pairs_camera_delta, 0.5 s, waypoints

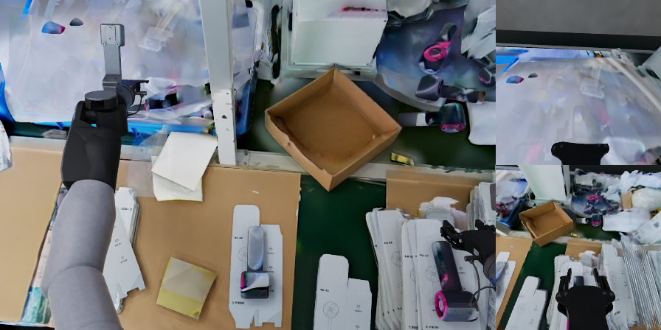R 412 117 939, -1 -31 95, 100 -2 1, 54. L -270 -205 1177, 0 -40 92, 100 0 0, 51. Camera 1052, 0 -39 -92

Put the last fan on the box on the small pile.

R: position x=+6 y=-14 z=-12 rotation rx=+3.5 ry=+0.3 rz=-0.2 grip=+1 | L: position x=+0 y=+3 z=+18 rotation rx=-0.3 ry=+0.0 rz=-0.1 grip=-4
